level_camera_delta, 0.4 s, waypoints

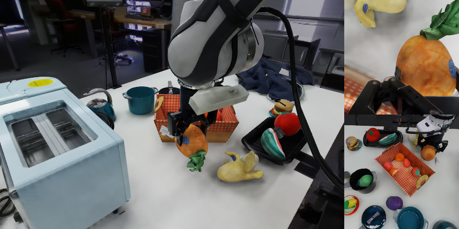R 55 367 473, -1 100 0, -88 -1 -47, 72. Camera 454, 0 52 86, 100 0 0

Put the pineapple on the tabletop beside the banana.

R499519501499499499460
